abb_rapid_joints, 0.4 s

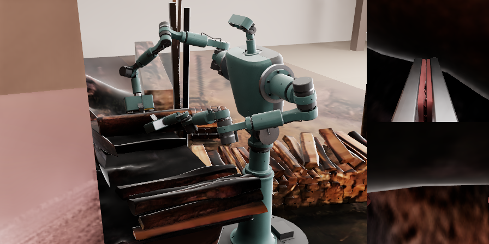R joints 25 85 55 65 -114 -75 35, 440 -400 43, 0 51 -86, 100 -2 -1, 86. L joints 6 116 25 -49 -20 16 -78, 446 -268 57, 41 -78 -46, -88 -47 1, 0. Camera 961 1676 823, -32 -88 -34, -94 34 0
T_ROB_R: MoveAbsJ [25.0,85.1,55.3,64.8,-114.0,-74.6,35.3], vmax, fine, tool0;
T_ROB_R: g_MoveTo 86.0;
T_ROB_L: MoveAbsJ [5.7,116.2,25.5,-49.2,-19.7,15.7,-77.6], vmax, fine, tool0;
T_ROB_L: g_MoveTo 0.0;

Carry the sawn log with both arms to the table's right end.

T_ROB_R: MoveAbsJ [24.9,84.5,55.7,64.4,-114.2,-75.7,34.6], vmax, fine, tool0;
T_ROB_L: MoveAbsJ [6.3,116.8,25.4,-47.2,-19.3,13.2,-77.4], vmax, fine, tool0;
